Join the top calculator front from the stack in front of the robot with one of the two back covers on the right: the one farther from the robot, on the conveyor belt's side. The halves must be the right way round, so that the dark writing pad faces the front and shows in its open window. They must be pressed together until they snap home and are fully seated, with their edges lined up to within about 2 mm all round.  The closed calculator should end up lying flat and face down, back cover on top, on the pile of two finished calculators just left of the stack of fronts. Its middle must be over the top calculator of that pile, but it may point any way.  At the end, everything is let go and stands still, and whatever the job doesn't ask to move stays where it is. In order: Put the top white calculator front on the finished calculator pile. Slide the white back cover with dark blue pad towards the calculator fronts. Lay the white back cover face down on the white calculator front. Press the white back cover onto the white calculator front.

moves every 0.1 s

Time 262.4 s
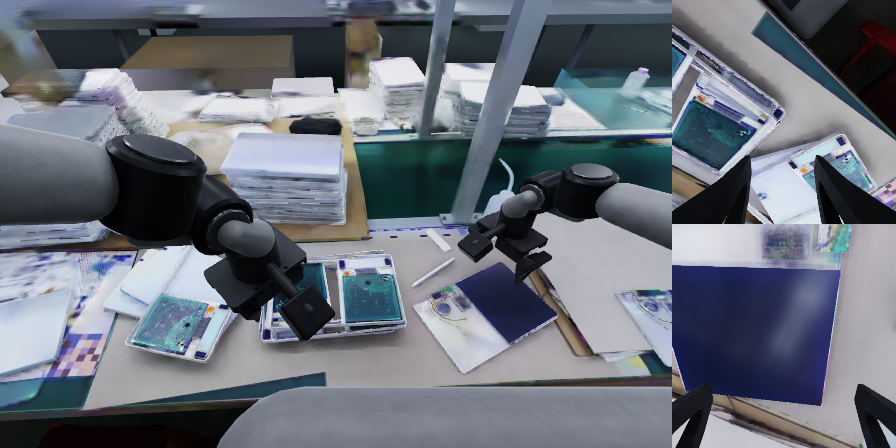C546 R582636351508599488456514589090e612554277 L477602308499600500430500429040e424501254

R500525503494501498500e486512515
R496519501496500499500e489505513
R497515501
R498509505
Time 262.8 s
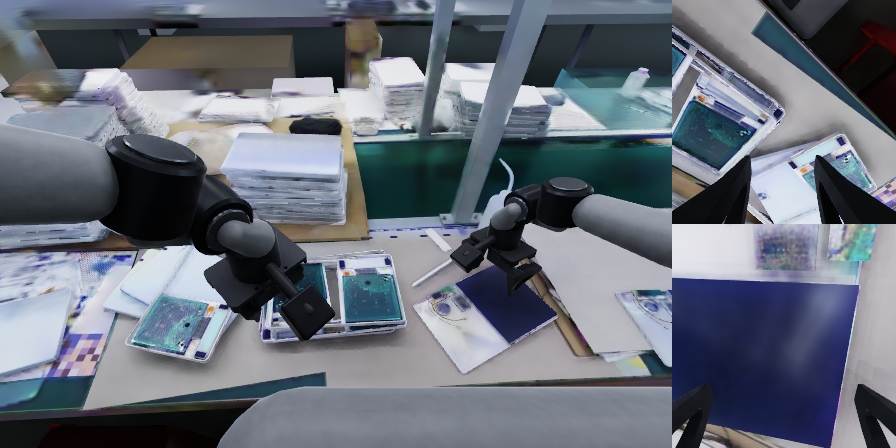C546 R581644349509598480457522588090e608558280 L477602308499600500430500429040e424501254

R501509505
R500507503
R499506503
R499507503e497497504
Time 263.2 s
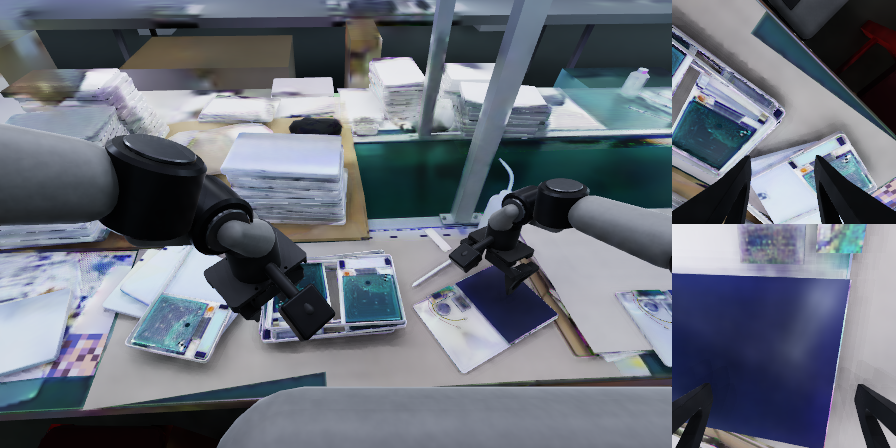C546 R582646351510598482457520588090e607558281 L477602308499600500430500429040e424501254

R500508502e497496505
R500507500
R498505503
R498507501
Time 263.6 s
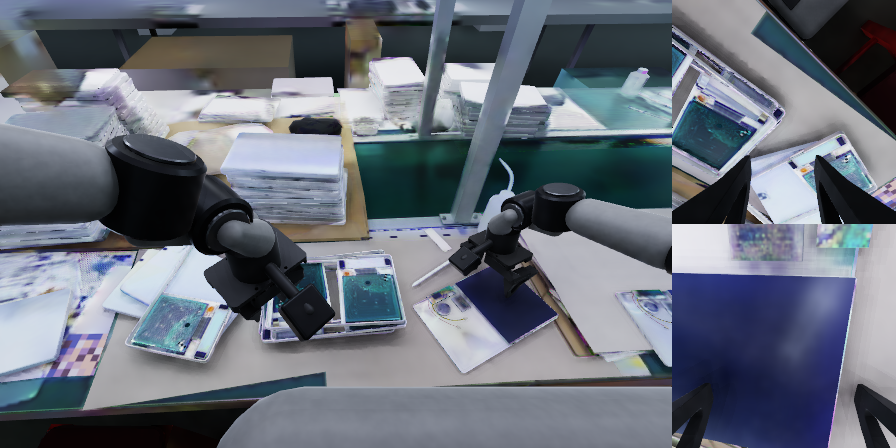C546 R582648351510598482457520588089e606558282 L477602308499600500430500429040e424501254

R498506501
R499504502
R500502502
R500502502
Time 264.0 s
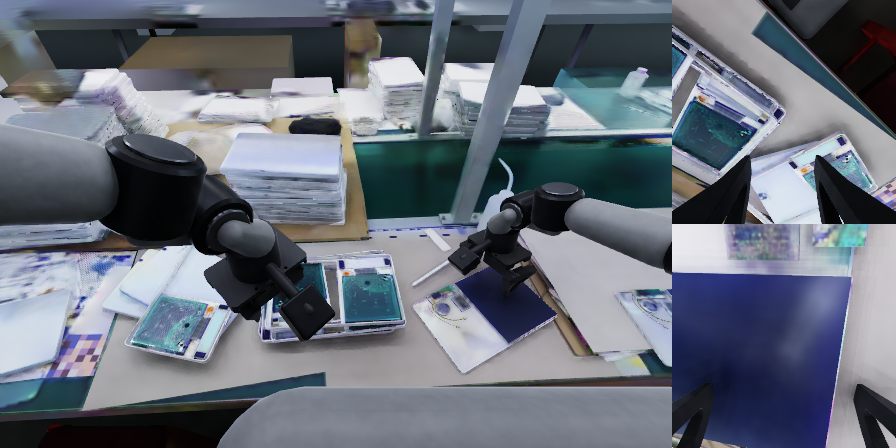C546 R582648351509598482457520588089e606558283 L477602308499600500430500429040e424501254

R500502502
R500502502
R500502501
R500502500
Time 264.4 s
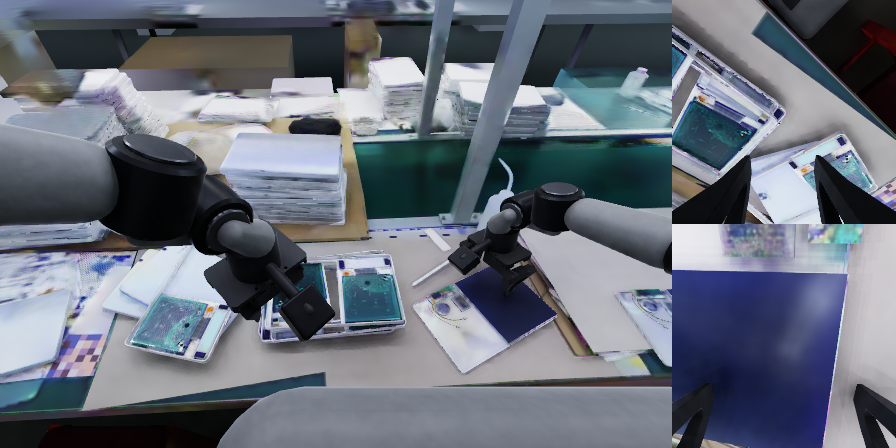C546 R582648352509598483457519588089e606558283 L477602308499600500430500429040e424501254

R500502500
hold
R500502499
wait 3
R500502499
hold
R503502493
R506502487
R506502480499502500500
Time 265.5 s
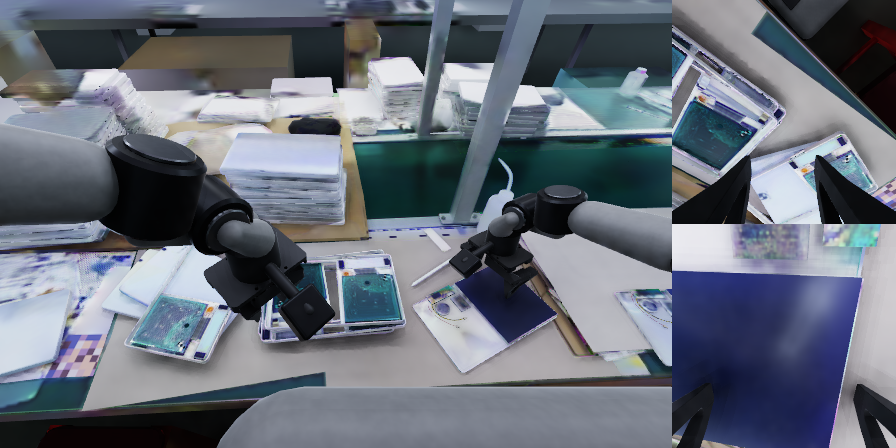C546 R582648351510598485456518588089e607557282 L477602308499600500430500429040e424501254

R507502477498504500500
R507502476498504501500
R506502476499504501500
R507502475499504500500
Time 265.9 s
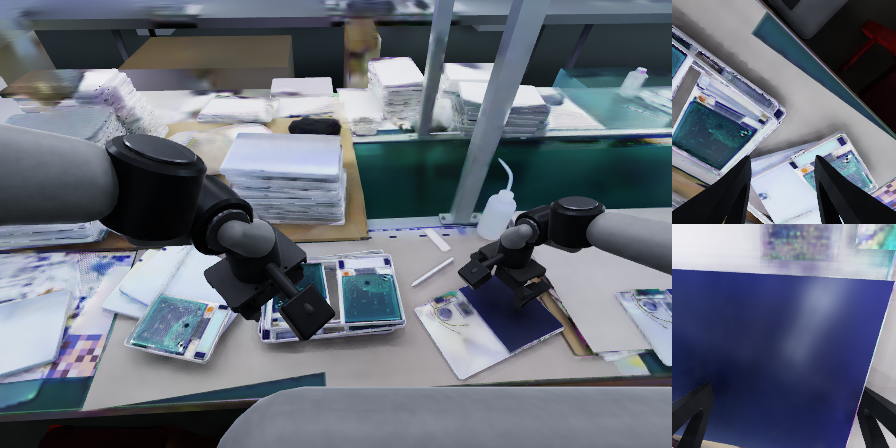C546 R584648343508598484460518590089e611554277 L477602308499600500430500429040e424501254

R506502475498504500500
R505502477498504500500
R504502480499503500500
R503502483
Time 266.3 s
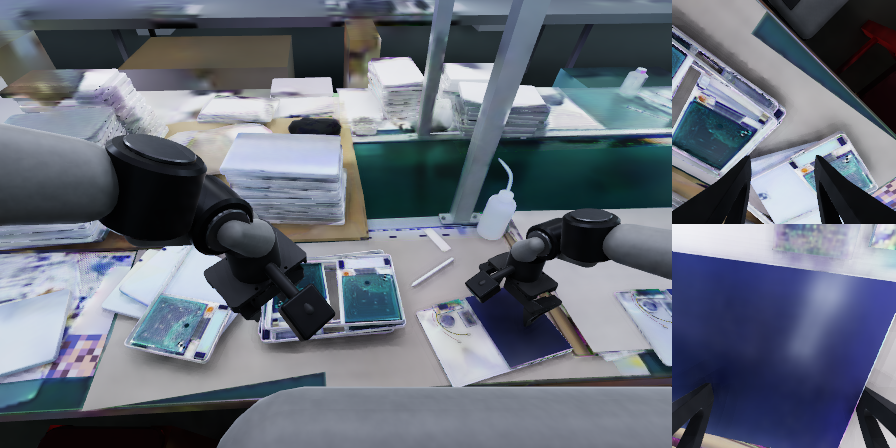C546 R587648335508598484464517592089e614550272 L477602308499600500430500429040e424501254

R501502488498502501500
R501502489498502501500
R500502489
R500502488498502500500
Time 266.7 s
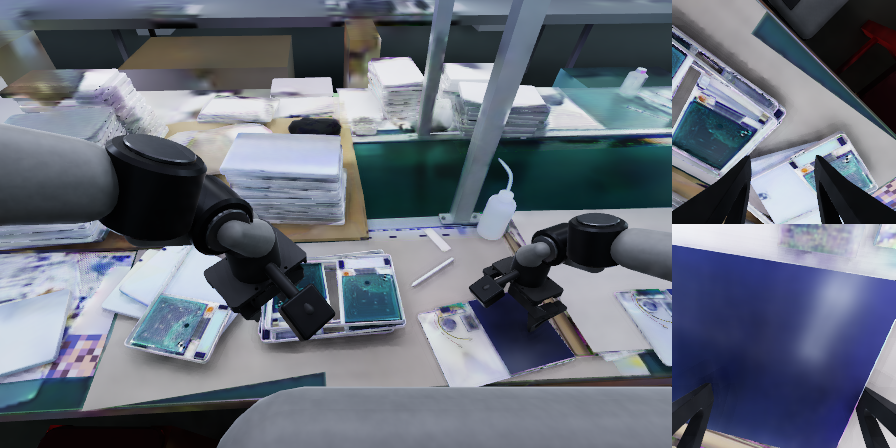C546 R587648333507598484466518592089e615549271 L477602308499600500430500429040e424501254

R500502488
R500502489
R500502489499502501500
R500502490
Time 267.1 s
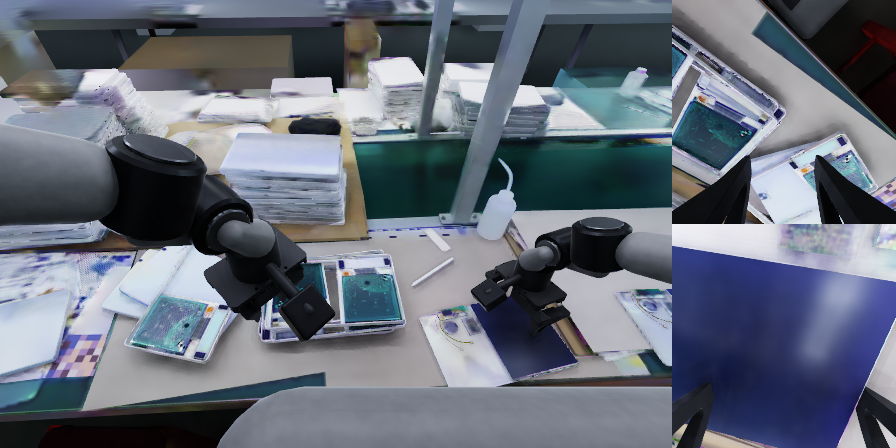C546 R588648331507598484467517593089e616548270 L477602308499600500430500429040e424501254

R499502492
R499502494
R498502494
R498502494
R498502495
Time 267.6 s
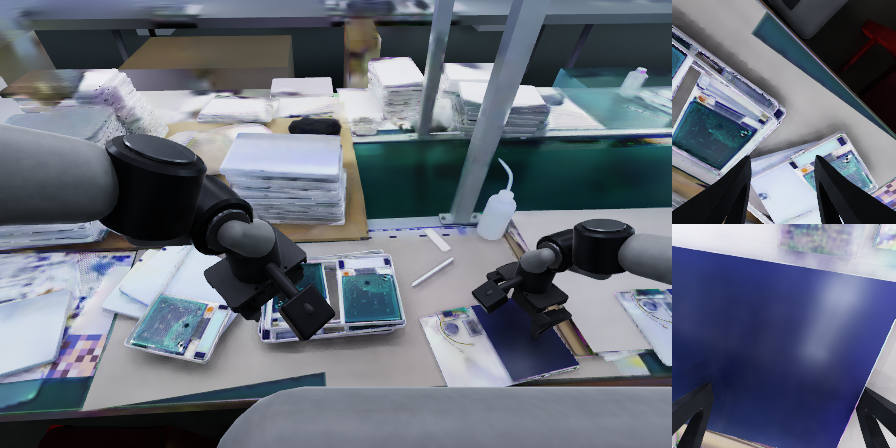C546 R588648330507598484468517593089e616547269 L477602308499600500430500429040e424501254

R499502496
R499502496
R499502497
R499501498
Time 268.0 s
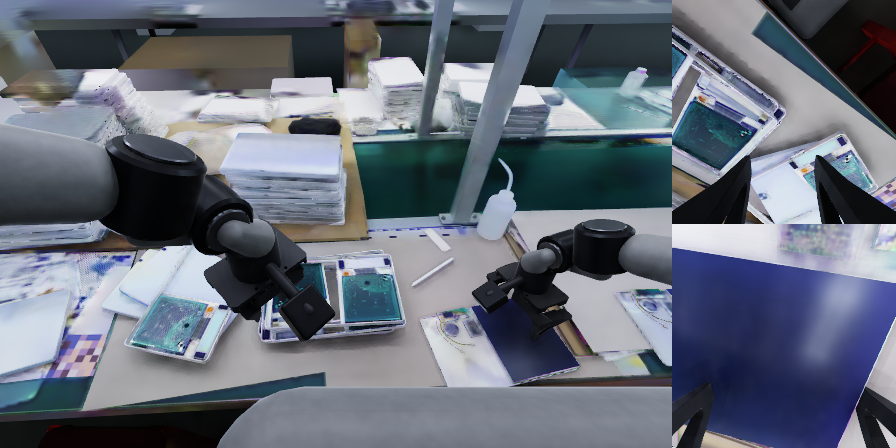C546 R588648330506598484468518593089e616547269 L477602308499600500430500429040e424501254

R499501498
R499502499
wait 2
R500487502
R499473504
R508460502
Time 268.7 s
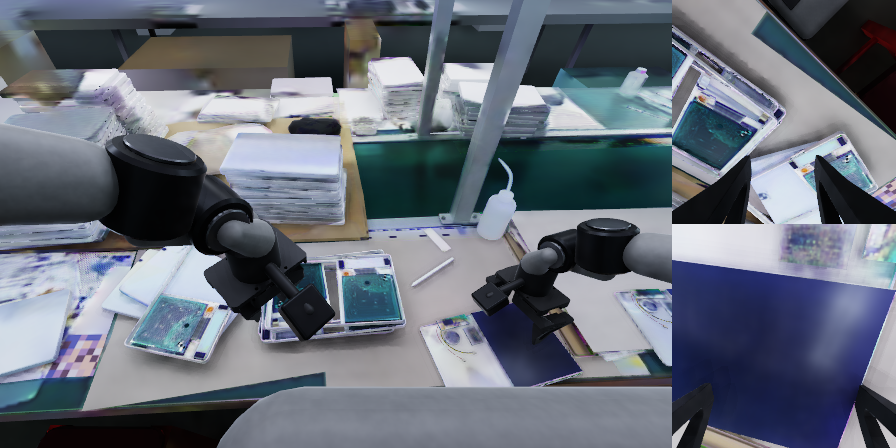C546 R586645326504598480467521592089e617543267 L477602308499600500430500429040e424501254

R518451503505501499500
R529449494507502498500
R533450489507502499500
R534452484507502500500
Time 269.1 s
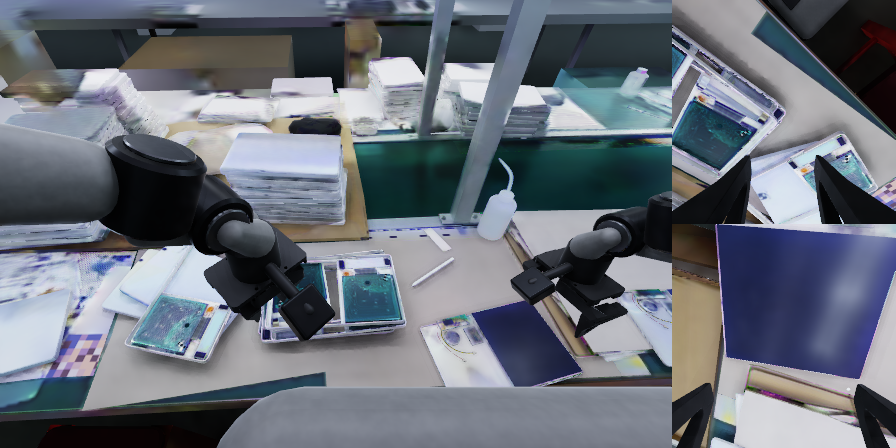C546 R595627320503599484470516594089e618525257 L477602308499600500430500429040e424501254

R534451485507502500500
R533450485507501499500
R533450486508501499500
R531451485508502500500
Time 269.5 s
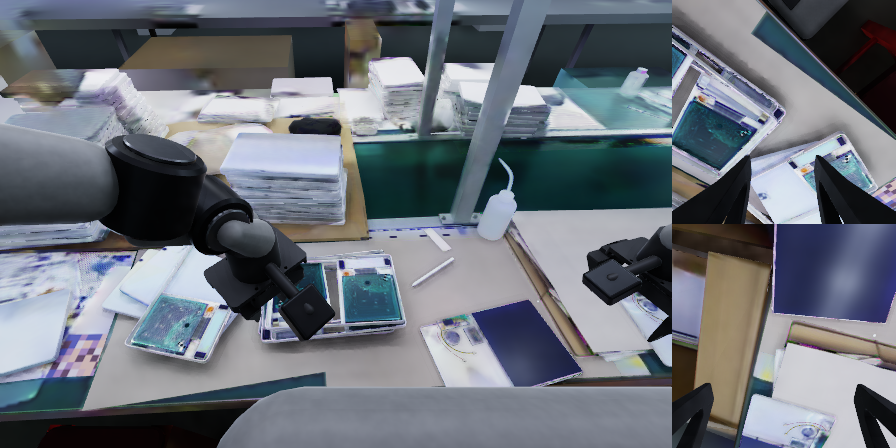C546 R607609311501600490471509595089e614507242 L477602308499600500430500429040e424501254

R531451484507502500500
R531450484507502499500
R532450484508502499500
R523468493506502499500
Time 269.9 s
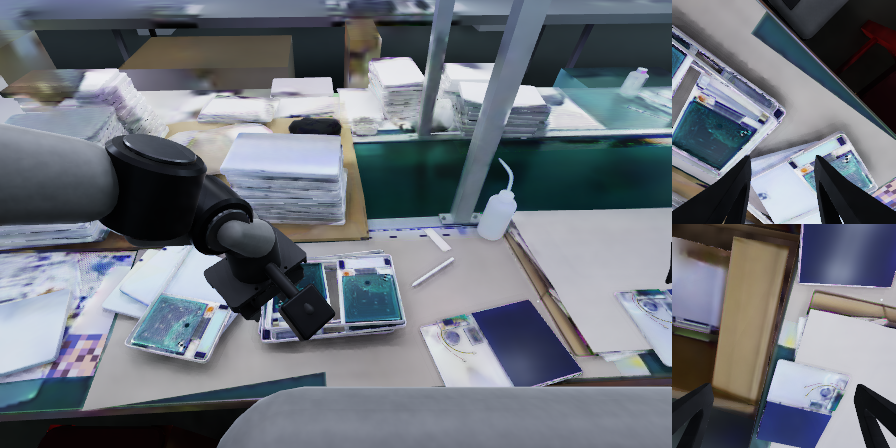C546 R618592303500600497474503596089e607497229 L477602308499600500430500429040e424501254

R511486502504501498500
R501496506
R499497506
R499497506
R499497505
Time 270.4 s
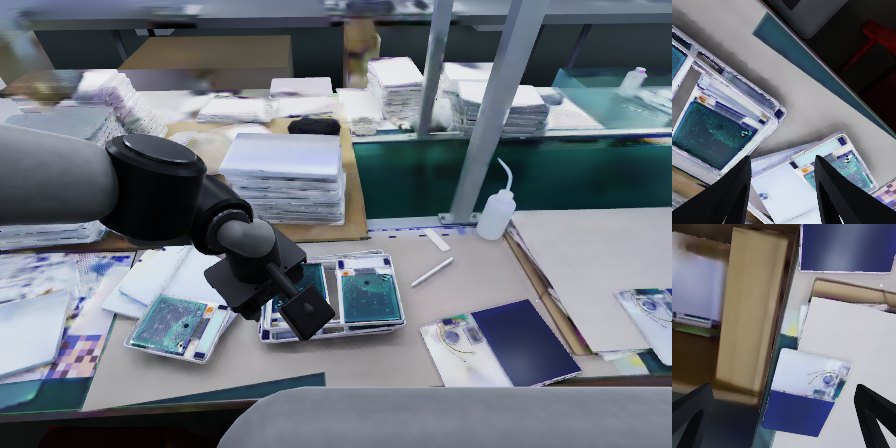C546 R619591303500600499475502597089e605496227 L477602308499600500430500429040e424501254

R500498504
R501499503
R501499502
hold
B495499500
B490499500
B485498500
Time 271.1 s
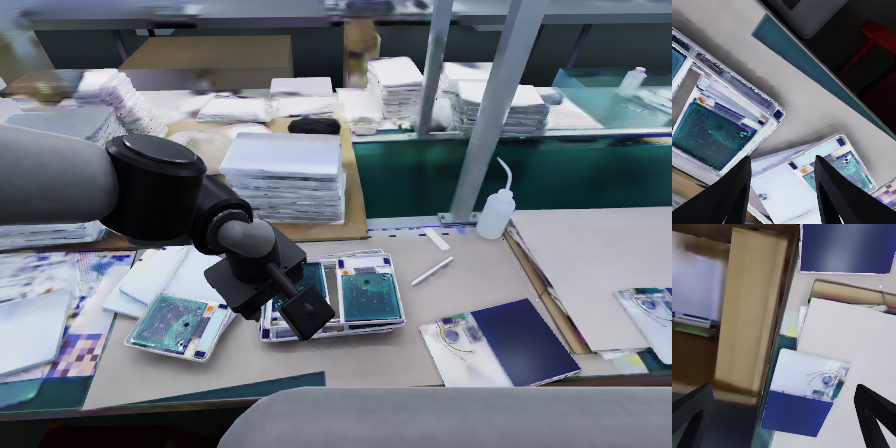C546 R619591303500600499474501597089e605496227 L477602308499600500430500429040e425501254

B482497500
B481496500
B481496500
B482496500
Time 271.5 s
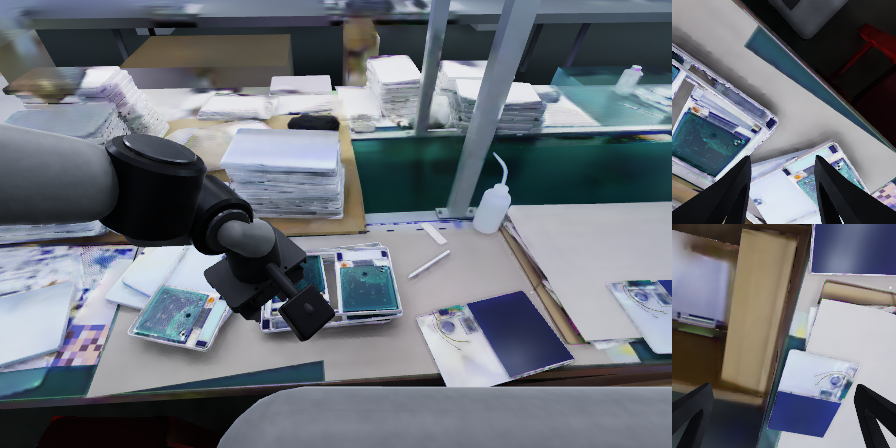C546 R619591303501600499474501597089e605496227 L477602308499600500430500429040e424501254

B482496500
B482496500
B482496500
B481497500
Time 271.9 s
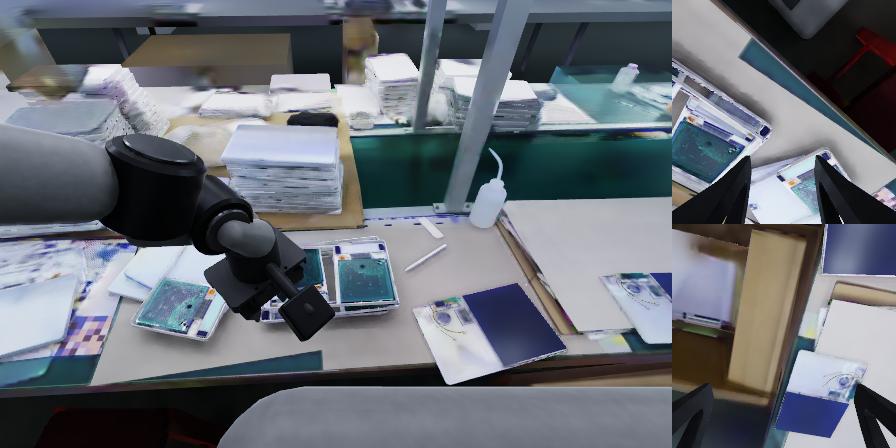C546 R619591303501600499474501597089e605496227 L477602308499600500430500429040e424501254

B481497500
B481497500
B482496500
B482496500
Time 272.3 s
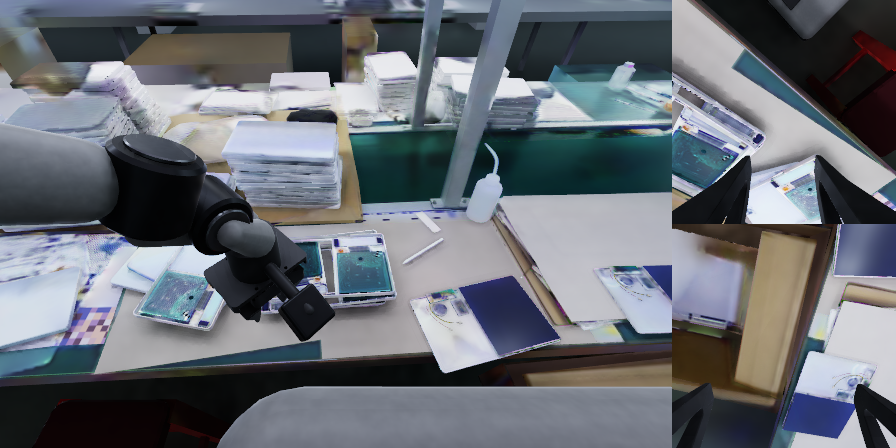C546 R619591303501600499474501597089e605496227 L477602308499600500430500429040e424501254

B482496500
B482496500
B481496500
B481496500
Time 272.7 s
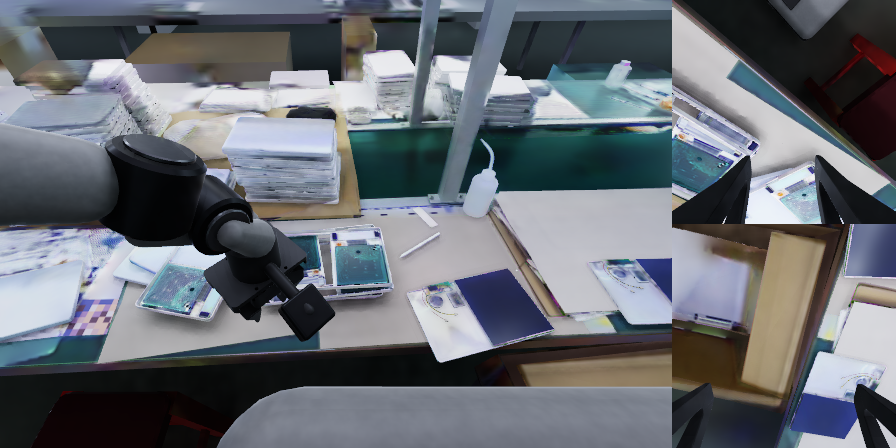C546 R619591303501600499474501597089e605496227 L477602308499600500430500429040e424501254

B481496500
B481496500
B482496500
B482496500
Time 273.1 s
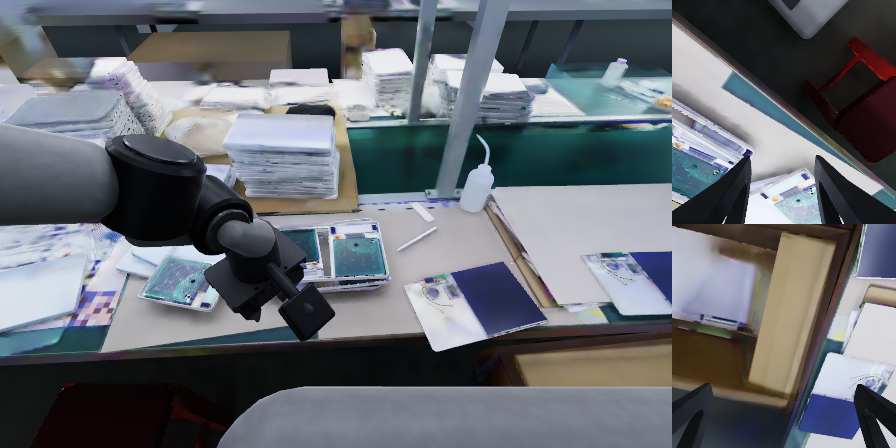C546 R619591303501600499474501597089e605496227 L477602308499600500430500429040e424501254

B482496500
B482497500
B486497500
B491498500
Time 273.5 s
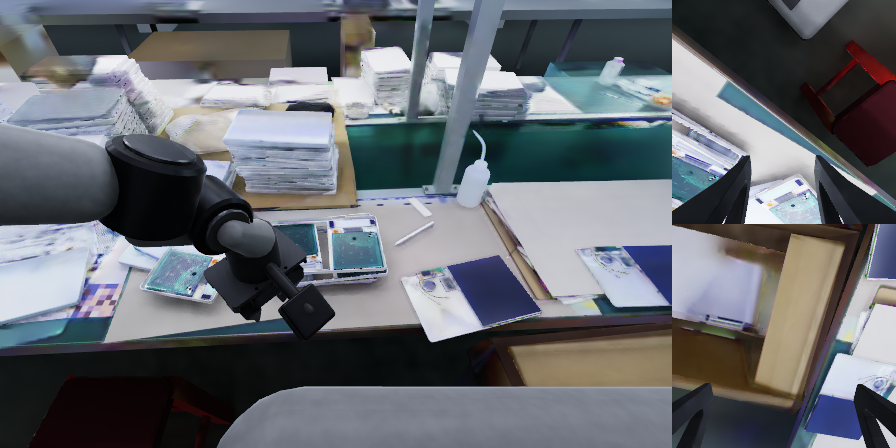C546 R619591303501600499474501597089e605496227 L477602308499600500430500429040e424501254

hold
hold
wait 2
L514507503504503495500
L527514505508505489500
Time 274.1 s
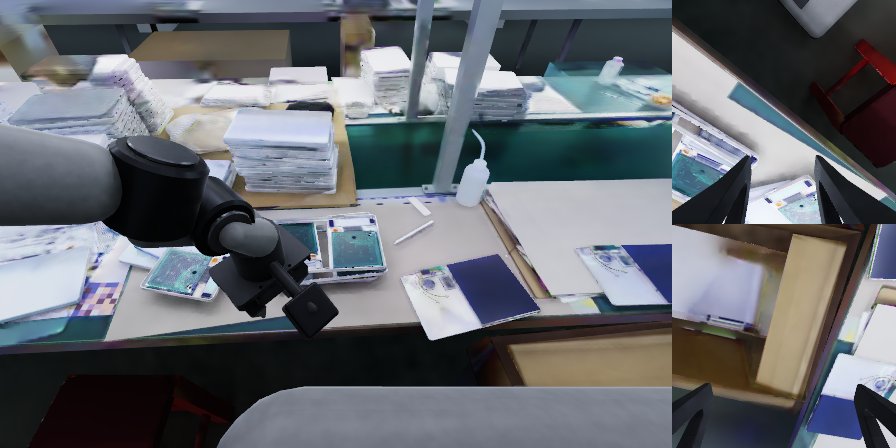C546 R619591303501600499474501597089e605496227 L480603310504600506428507431040e425501255

L521513501505504491500
L521514499504504491500
L529515506508505489500
L521513501505503492500
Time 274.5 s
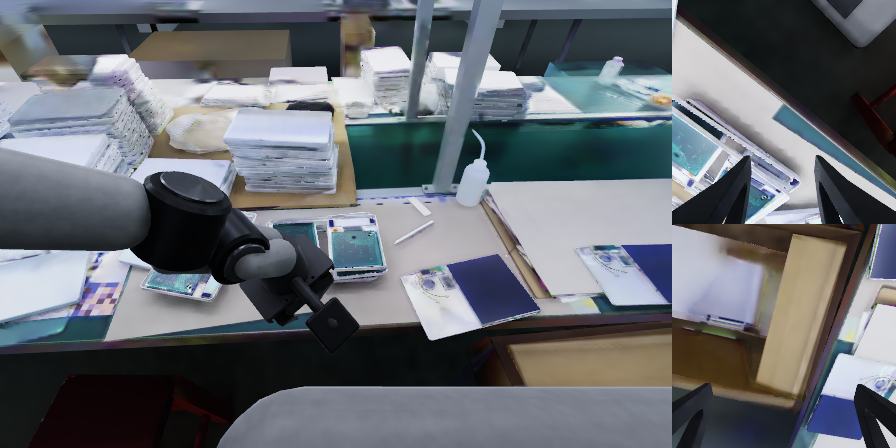C546 R619591303501600499474501597089e605496227 L490608311519597514426523437040e424505262

L521513500505503491500
L528514505509505488500
L521513501505504492500
L520514501505503492500
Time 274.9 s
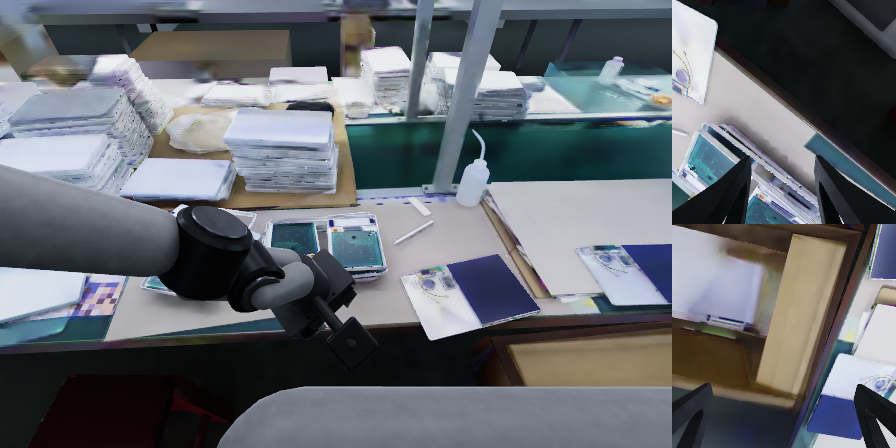C546 R619591303501600499474501597089e605496227 L499612312532593519426537444040e425509268

L527515507509504488500
L521514502505504492500
L522514500504504492500
L528513507509505488500
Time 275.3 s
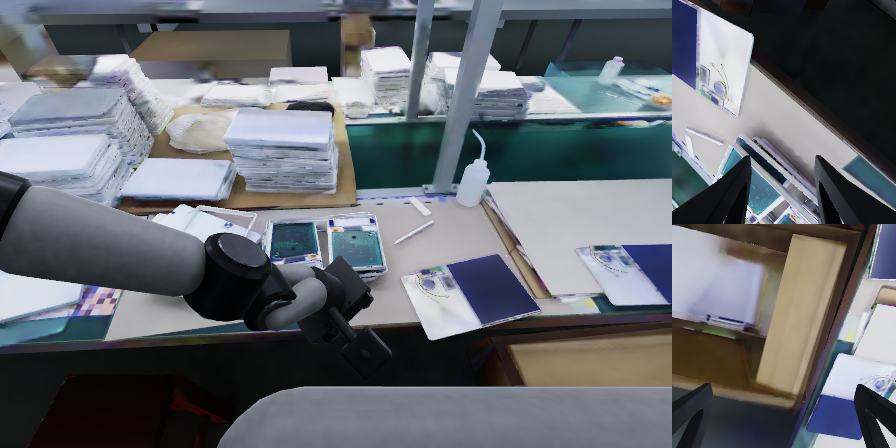C546 R619591303501600499474501597089e605496227 L509617315547584528430555454040e426517276

L520513502505503491500
L521511500505503492500
L523509506507503491500
L523512503506504491500
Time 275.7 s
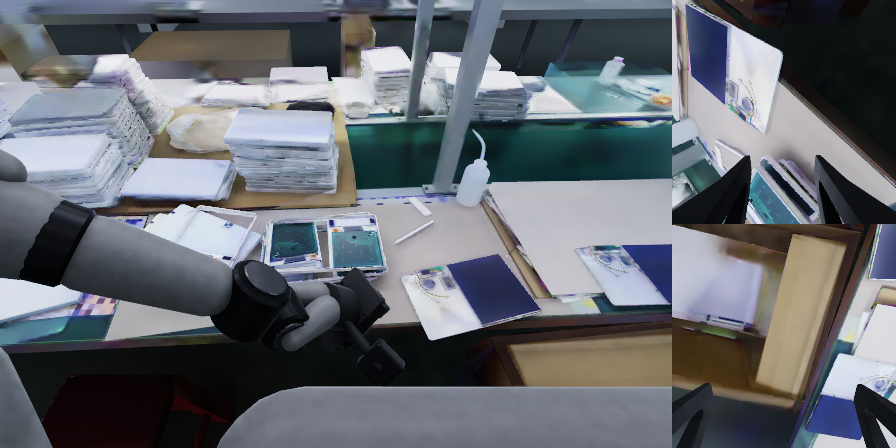C546 R619591303501600499474501597089e605496227 L518621316558574532436567462040e428526283

L513507501503502495500
L510505503503501496500
L511505505504502495500
L512506504504502495500
